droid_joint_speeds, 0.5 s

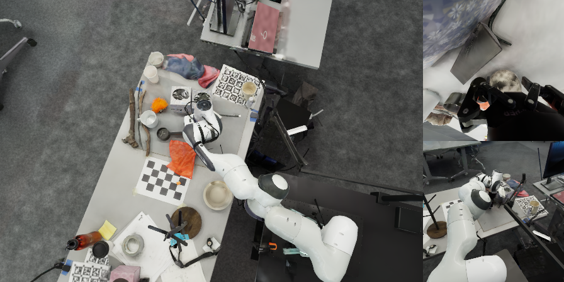R joints -12 79 -50 -49 64 104 -118, 661 -399 34, 7 19 -98, -91 41 2, 87. Camera 503 -60 1437, 6 -23 -97, -97 -23 0

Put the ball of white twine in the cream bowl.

[0.00, -0.01, 0.01, -0.01, -0.01, 0.01, 0.00, 0.00]
